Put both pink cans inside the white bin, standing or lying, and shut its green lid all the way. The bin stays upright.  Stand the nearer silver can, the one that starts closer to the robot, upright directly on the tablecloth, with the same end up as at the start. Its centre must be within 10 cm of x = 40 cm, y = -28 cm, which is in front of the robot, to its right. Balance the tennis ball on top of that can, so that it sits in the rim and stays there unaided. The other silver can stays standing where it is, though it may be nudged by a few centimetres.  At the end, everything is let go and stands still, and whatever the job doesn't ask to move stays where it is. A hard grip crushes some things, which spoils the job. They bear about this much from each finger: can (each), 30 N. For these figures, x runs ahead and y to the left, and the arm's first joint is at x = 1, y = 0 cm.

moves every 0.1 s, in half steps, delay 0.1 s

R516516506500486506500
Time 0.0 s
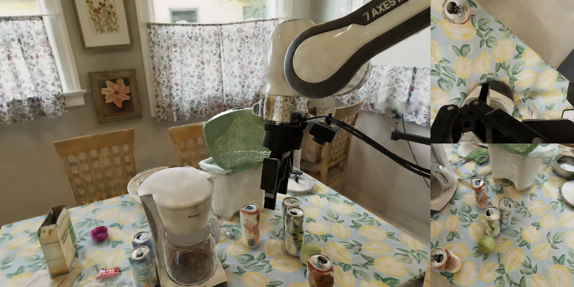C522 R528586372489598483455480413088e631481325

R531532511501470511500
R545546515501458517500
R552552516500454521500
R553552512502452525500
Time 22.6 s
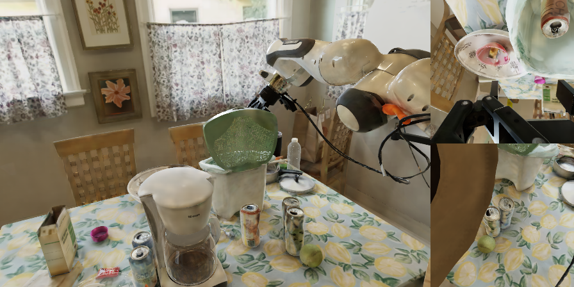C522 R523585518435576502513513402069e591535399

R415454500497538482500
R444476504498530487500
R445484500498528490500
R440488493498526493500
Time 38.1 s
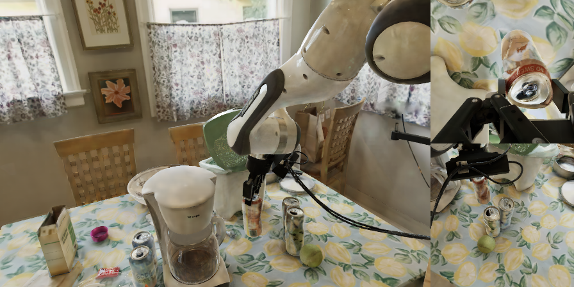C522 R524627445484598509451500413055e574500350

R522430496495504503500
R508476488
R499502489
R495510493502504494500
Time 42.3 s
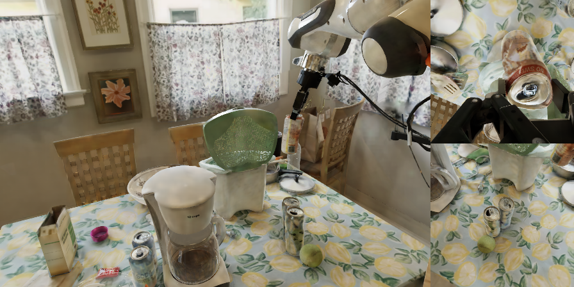C522 R567578497465594497462483409055e593505379

R436490577497488537500
R434494567497488534500
R428506556498486533500
R421518551499484531500
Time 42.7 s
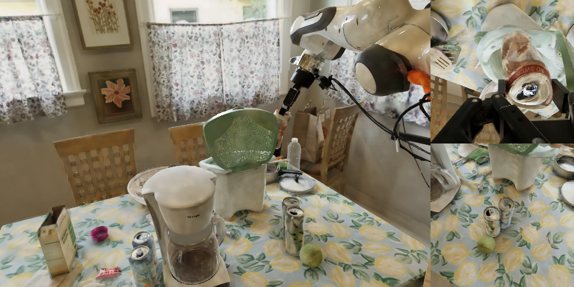C522 R558577507449586494468475409055e597516391

R420524547499484531500
R429544534503480524500
R441560523507476517500e521594550
R449570514511474512500
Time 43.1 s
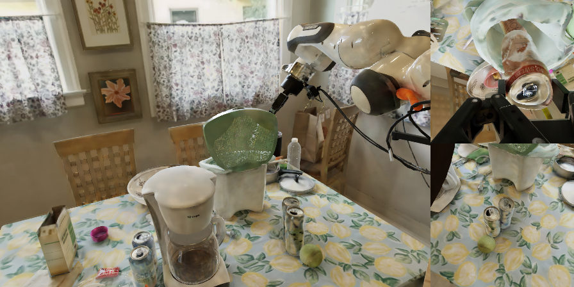C522 R546582512439578490477471407055e600529400

R465548510511478509500
R475550505516476500500
R477554502519472493500
R477556499521472491500
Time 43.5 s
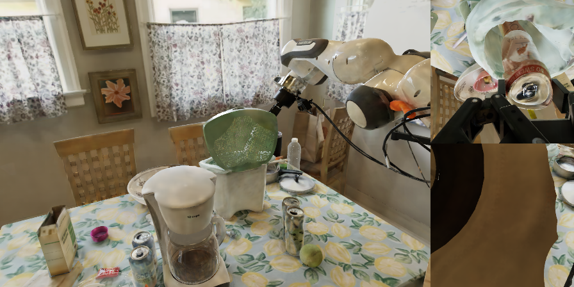C522 R540593511438577485488472405055e599537403

R471566494523468483500
R468572488525464477500
R466576484528460471500
R466578484527460468500
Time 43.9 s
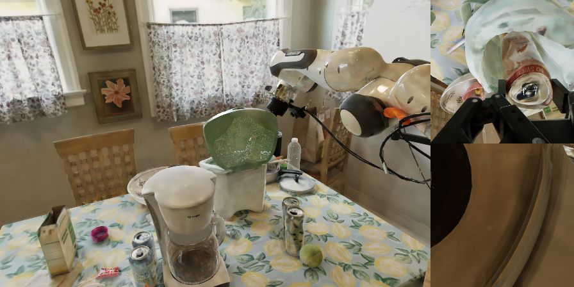C522 R535603509446583483500480402055e595541403

R471580485525464471500
R476584488521468473500
R488580495517476480500
R498574499512482486500
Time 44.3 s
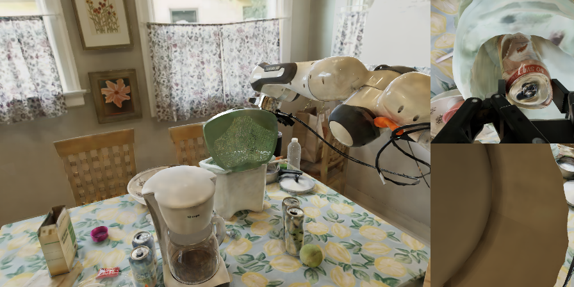C522 R528615504461591484514488402055e588545401

R509548505508488494500
R515524507505492497500
R516504512507494498500
R514494512506494500500
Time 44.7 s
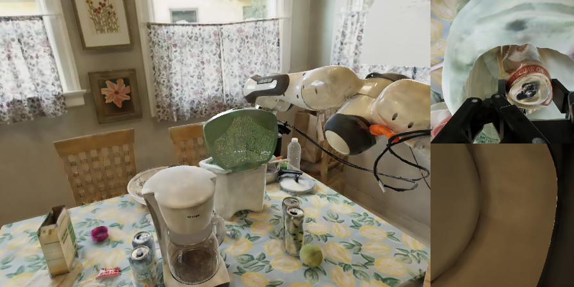C522 R526623503465592484518490402055e585548400

R512492510506494500514
R512494508506494500514
R509494508503496500512
R506494502
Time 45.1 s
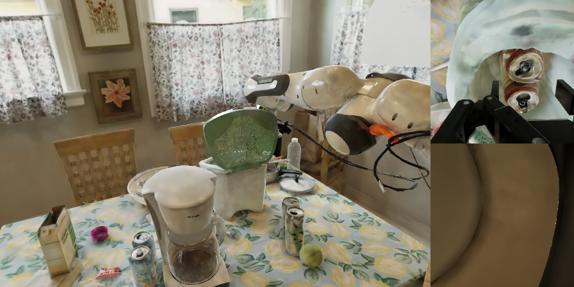C522 R527623504466593485519491402068e586548400

R503496500e503490500
R501496498
R498496499
R497494500
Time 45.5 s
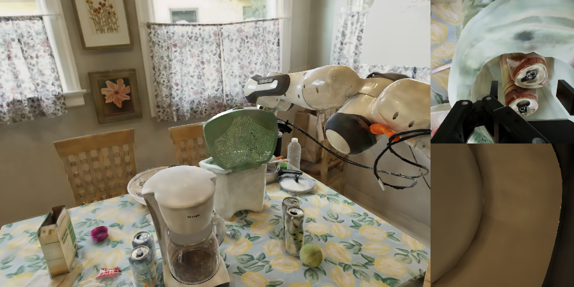C522 R528623505467593485520492402069e586548401

R497496500e497492497
Re495492496
Re495492496
R505484504503502503500e497480495
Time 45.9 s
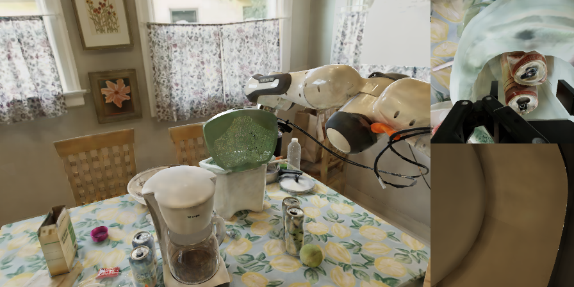C522 R528622505466593485520492402069e587548401

R514464515506502502500e499468492
R524442524510504504500
R533426529512504505500
R542418531513504506500
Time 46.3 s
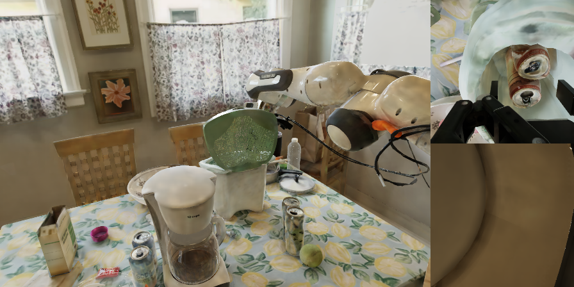C522 R529617508464593489519496402069e587545401

R545414531513502506500
R546414532513502506500
R545414534515502507500
R533444523510502504500
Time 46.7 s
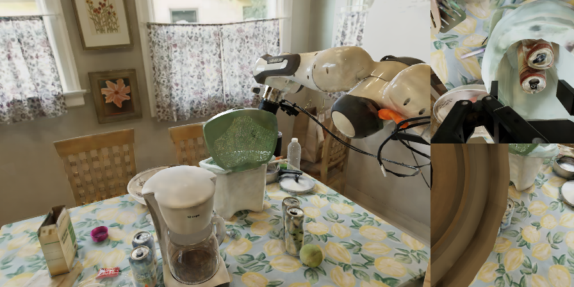C522 R535603513461592496517503402069e590539400

R521472510506500502500
R508496499
R503510497
R501512496
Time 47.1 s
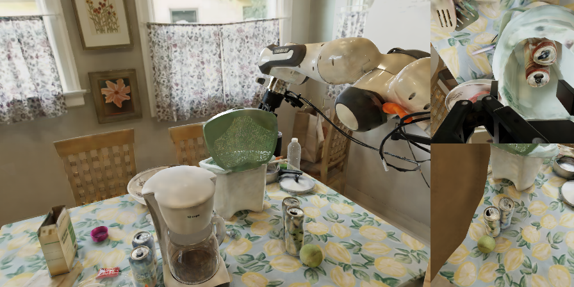C522 R538597516460592500516507402069e591535399

R501510496
R500506497
hold
hold
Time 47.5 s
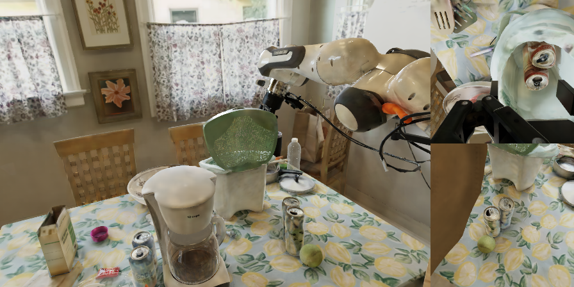C522 R538599516461592499517507402069e591535399

R500494500
R500494500
hold
hold
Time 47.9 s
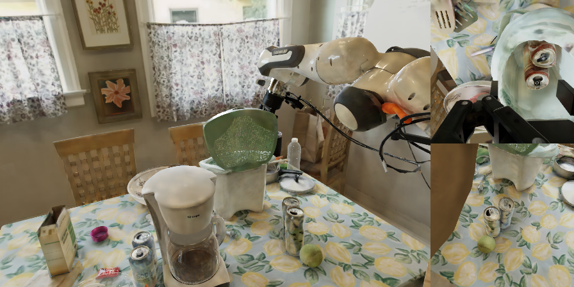C522 R538598516460592500517507402069e590535399

hold
hold
hold
R500462513506500500482
R499422526513498498482
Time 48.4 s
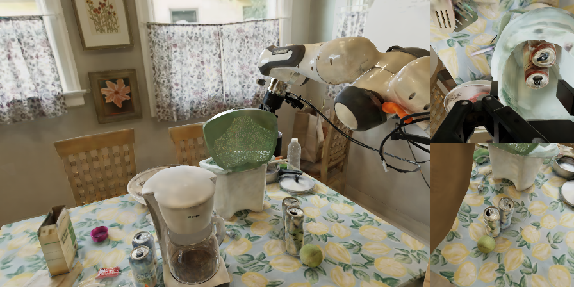C522 R538598516460592500517507402068e590534398

R498384517517498493467
R497362503518496489477
R499362470512494484467
R502370443507494477477
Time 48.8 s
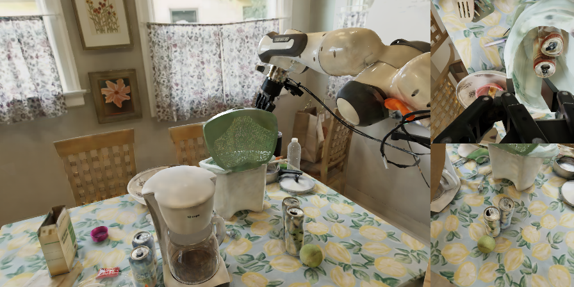C522 R537582518461592507519516403033e591530397

R503384418502494473471
R507396403499496473481
R512414386496496470490
R516426374495496472500
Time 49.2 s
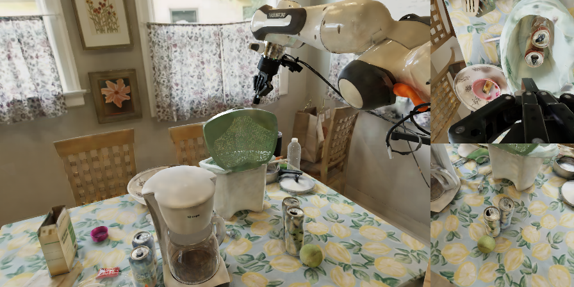C522 R535563509470595511527519405000e588519388

R522454371494496474500
R523478372496498478500
R525496382496498480500e525406395
R523514391499500483500e539412399
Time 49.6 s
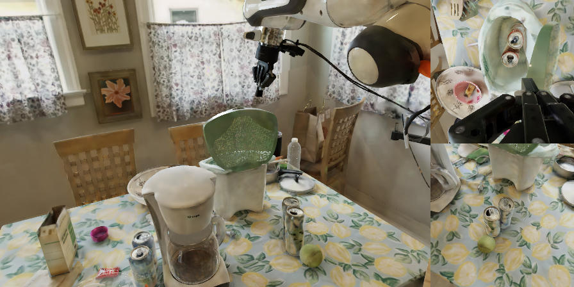C522 R536555493482598509533515407001e585506374

R522524395500498487500
R518528399504498490500
R513542408504498493500
R511552417505500494500
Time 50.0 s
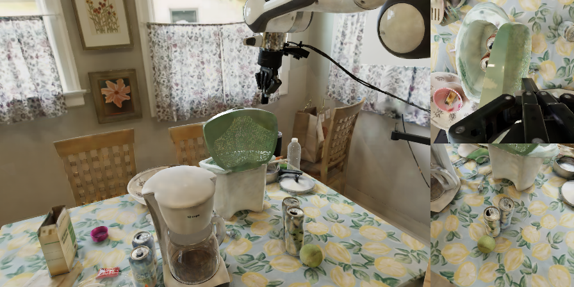C522 R539559479489599509537512408001e589495362

R511554430505500494500
R502560467507502495500
R493562502505504497500
R488556526505506497500
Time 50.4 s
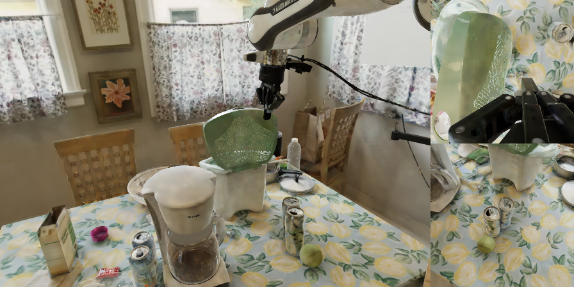C522 R539570469491599509540511409001e594490355

R476540558507506498500
R461526585507504498500
R455516604507502498500
R450510618507502495500
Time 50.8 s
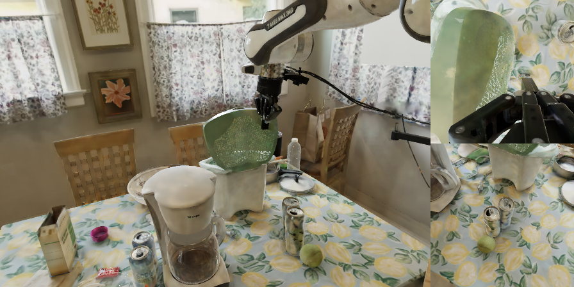C522 R537578472491599509538512408001e590493358

R448512621505502494500
R449514614504500493500
R447528610502500494500
R447542605502498494500
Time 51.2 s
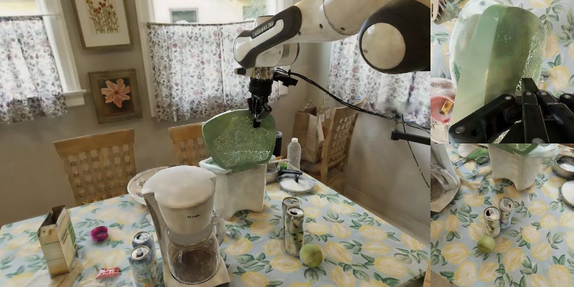C522 R532580485491599511537514408001e582502367

R450548597
R455564585
R459574575
R461576564
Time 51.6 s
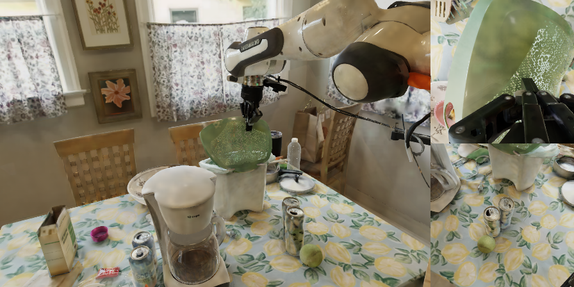C522 R526588496492599512538514409001e577514377

R467584551
R470588540
R474588533
R478590529
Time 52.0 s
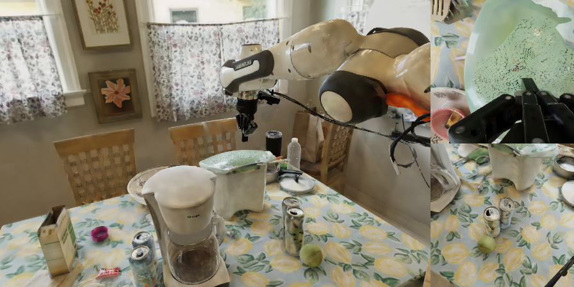C522 R523600501493599511539513409001e574525383

R482588527
R485568524
R487542521
R490518518e510524522
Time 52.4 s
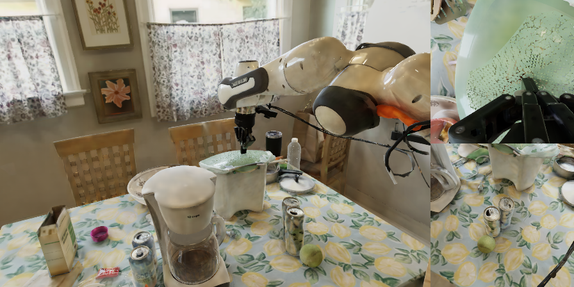C522 R521612502494599511539513409001e572530385

R493468515e518508519
R495422515
R498424511
R499438507
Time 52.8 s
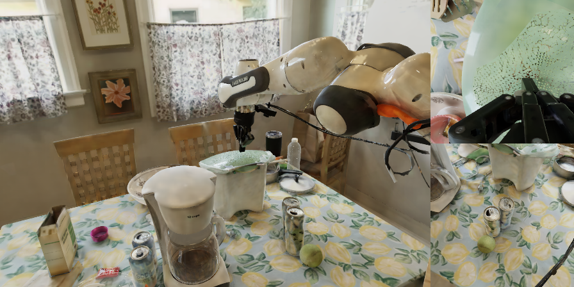C522 R520609503492599513540515409001e573530386

R502466504
R503490503495504496500
R503500503495506496500
R505500504497506495500
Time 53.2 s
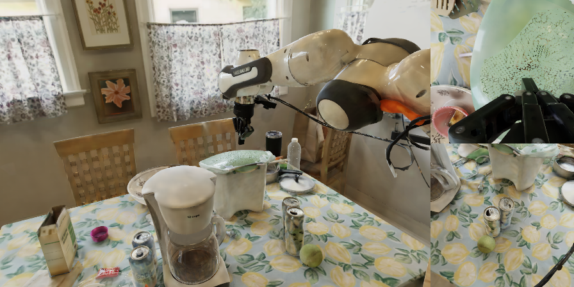C522 R520603503491599512540515409001e574528386

R502498510
R499498510
R495498509
R495500506
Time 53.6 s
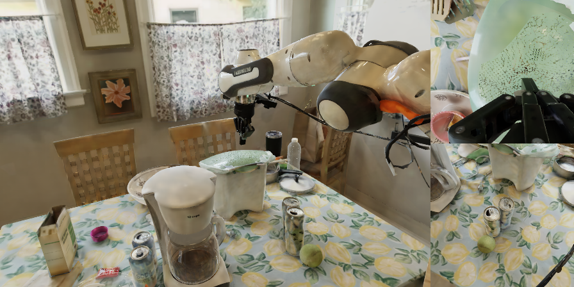C522 R521603503493599511538513408001e575530387

R495500503
hold
hold
hold
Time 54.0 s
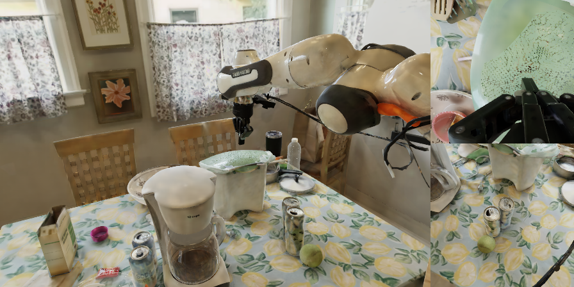C522 R520603504494599511538513408001e575531388

R504498498
R504498498
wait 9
R500498497
R498498496
R512500468497514503514
R524502442495528503513
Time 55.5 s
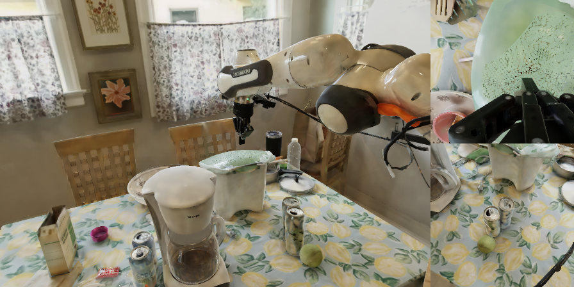C522 R521603504494599511537513408002e575530387

R523500443496528505510
R526498427498534506514
R531498418496540507513
R526500430498534506510
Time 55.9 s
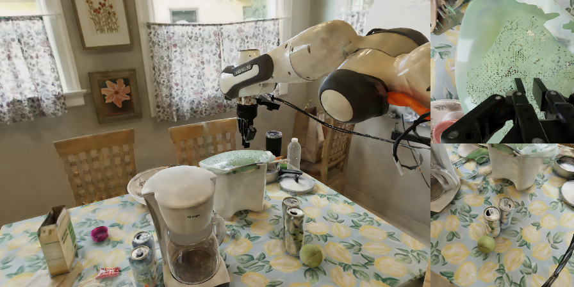C522 R524603497495599509525510404022e574522381

R530500423498538506514
R532498420499542507513
R528498434500536506510
R530498428500538506514
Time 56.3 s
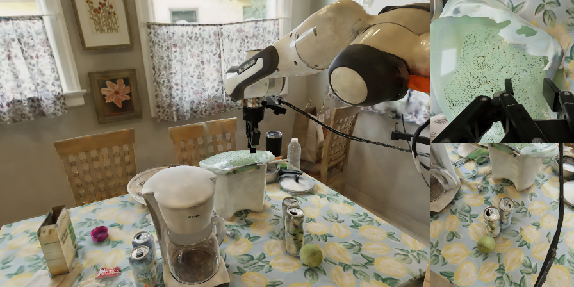C522 R529604486496600507507508401041e574513372

R533498422500542506513
R527498441502534504510
R527500436502538504514
R528502434502542504514
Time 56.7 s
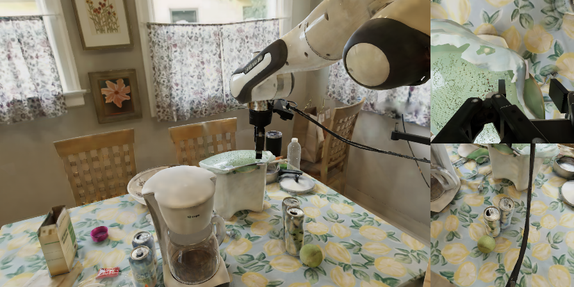C522 R533604476496600506489505401056e577505364

R529508430502550504524
R529512427502552504514
R526516433502554504520e541454459
R525520437502554504511e541460464
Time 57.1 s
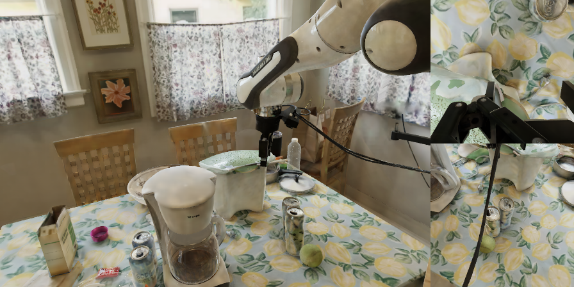C522 R538607465497600504466503406079e580499358

R524522444503554505507
R523524449503554505500
R523524452503556505500
R524524454503556503500
